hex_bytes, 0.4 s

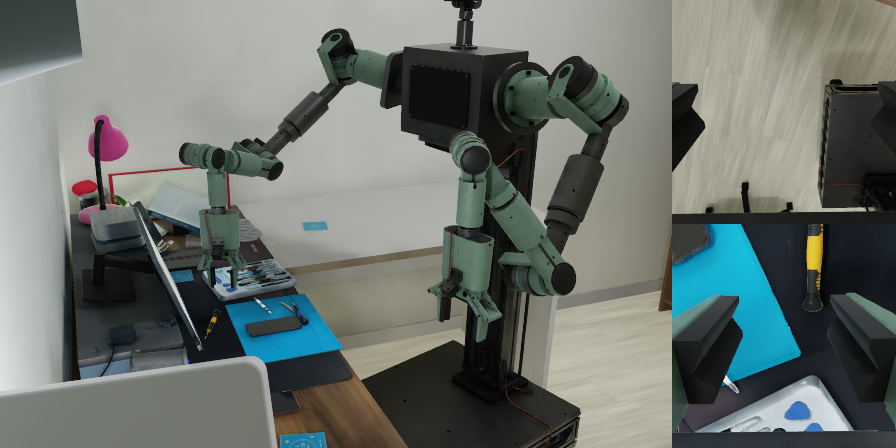R -292 745 1598, 0 100 0, -100 0 7, 44. L 234 623 1128, 0 100 1, -61 -1 80, 75. Base. Camera 852, 0 34 94, 100 0 0

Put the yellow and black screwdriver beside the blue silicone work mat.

done
